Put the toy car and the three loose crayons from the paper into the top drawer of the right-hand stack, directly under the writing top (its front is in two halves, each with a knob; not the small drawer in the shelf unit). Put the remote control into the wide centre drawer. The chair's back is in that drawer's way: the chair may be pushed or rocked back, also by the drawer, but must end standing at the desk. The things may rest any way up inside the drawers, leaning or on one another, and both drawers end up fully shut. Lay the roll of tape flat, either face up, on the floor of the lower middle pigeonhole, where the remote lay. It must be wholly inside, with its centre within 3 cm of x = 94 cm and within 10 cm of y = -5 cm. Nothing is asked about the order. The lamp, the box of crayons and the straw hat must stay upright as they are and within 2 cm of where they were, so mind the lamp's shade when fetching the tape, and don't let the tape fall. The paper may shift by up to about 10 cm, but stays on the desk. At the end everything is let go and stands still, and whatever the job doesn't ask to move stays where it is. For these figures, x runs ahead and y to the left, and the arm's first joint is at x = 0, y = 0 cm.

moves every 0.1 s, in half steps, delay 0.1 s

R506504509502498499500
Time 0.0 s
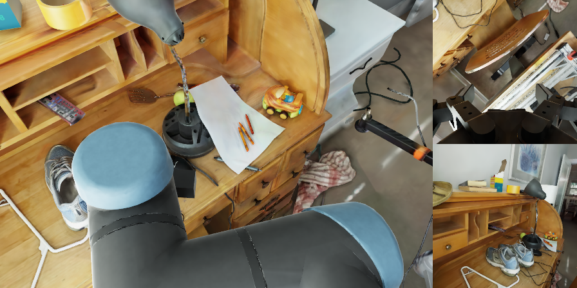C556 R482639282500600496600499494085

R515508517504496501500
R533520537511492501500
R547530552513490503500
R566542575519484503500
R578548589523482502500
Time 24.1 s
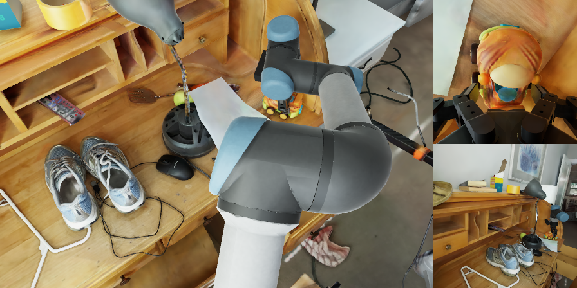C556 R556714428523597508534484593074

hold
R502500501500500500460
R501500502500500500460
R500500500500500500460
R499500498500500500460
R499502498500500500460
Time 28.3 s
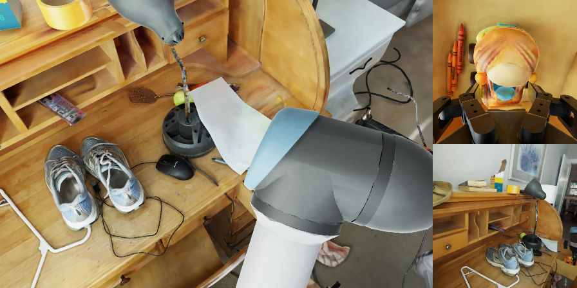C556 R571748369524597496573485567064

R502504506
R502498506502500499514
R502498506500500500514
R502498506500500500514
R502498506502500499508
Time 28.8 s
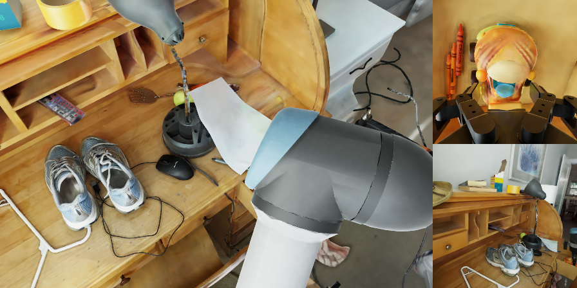C556 R571750369524597496573485567074

hold
hold
hold
hold
hold
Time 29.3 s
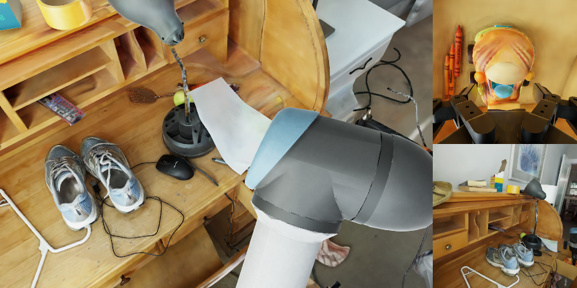C556 R572749369524597496573484567078

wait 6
R500488500
R500478500
R500448500
R499424498
R499406482504502514500
R496404464507504527500
R496410439510508545500
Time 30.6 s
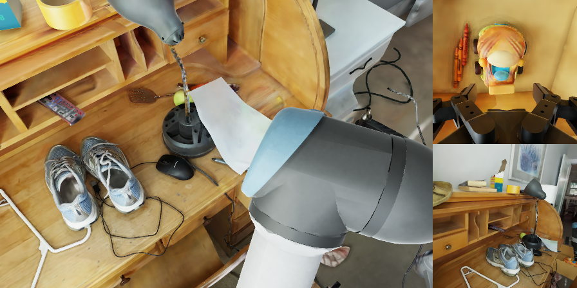C556 R571736367520598497574487566078

R493416427514510552500
R495430427514510552500
R495438437512508546500
R497458459508504531500
R499470471505502519500
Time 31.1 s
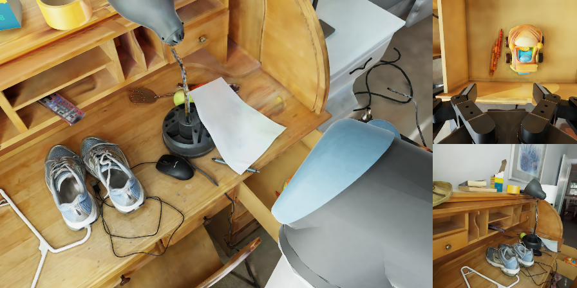C556 R570721353482598506579510561078

R499486488502502508500
R500490494
R500494500
R500494500
R502494499
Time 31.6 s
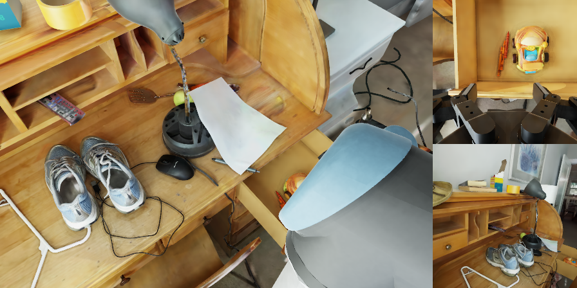C556 R569718350476597508579515560078

R502494499
hold
hold
hold
hold
R501502489501500504460
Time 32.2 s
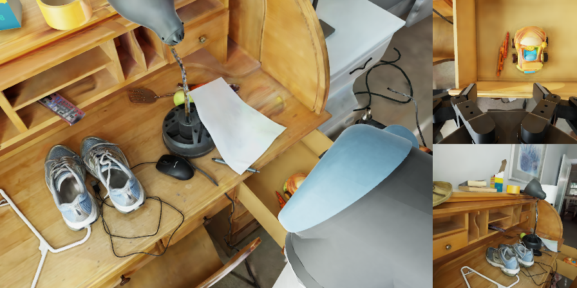C556 R570718350477597508579514560078

R503504479502500508460
R509506448505502517460
R513506426507504525460
R519518410509506533460
R519528408509508533467
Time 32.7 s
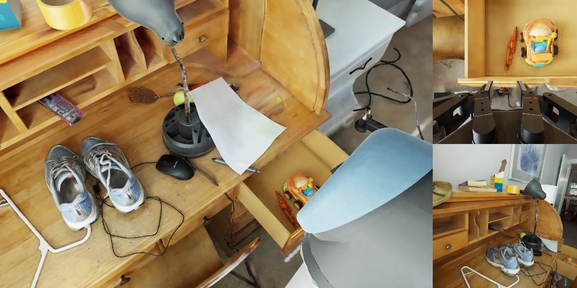C556 R571719340465593511577522559026

R515556432507506525481
R507578457504504515500
R502598483502500506500
R500600492
R498596499
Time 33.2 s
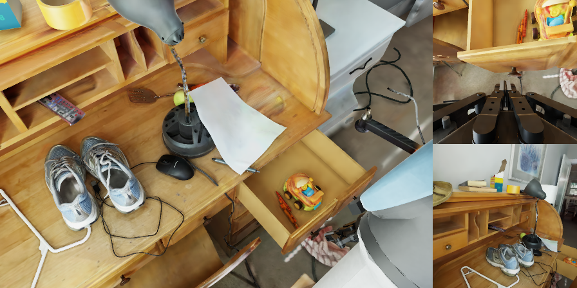C556 R574733329453586517576530558001

R498590501
R492562508
R486538516
R480514524
R478508527
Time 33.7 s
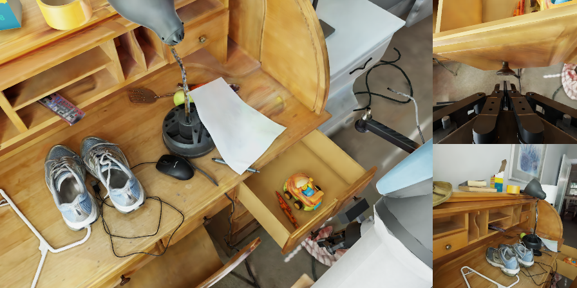C556 R572748330452586517576530558001

R469504539
R460504550
R447504566
R443504571
R440504576
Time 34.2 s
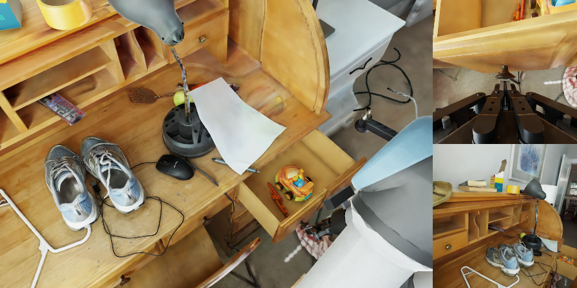C556 R564748341453587516576531558001

R440504576
R440504576
R440504576
R439504574
R441504574
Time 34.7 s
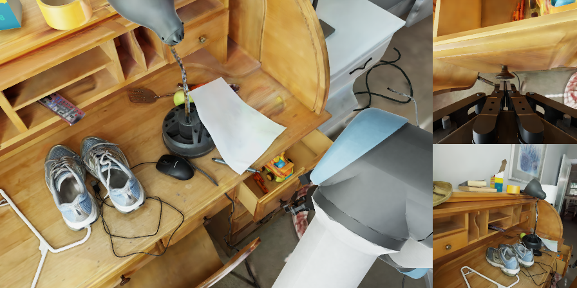C556 R552748356453586516576531558001

R452504561
R463504545
R471504533
R474504528
R481504522
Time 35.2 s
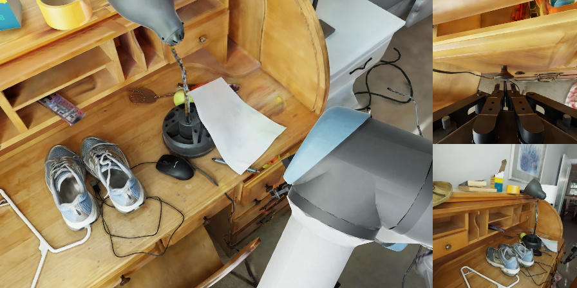C556 R543748369453587516576530558001

R485504514
R490504509
R493504504
R498504499
R501504496
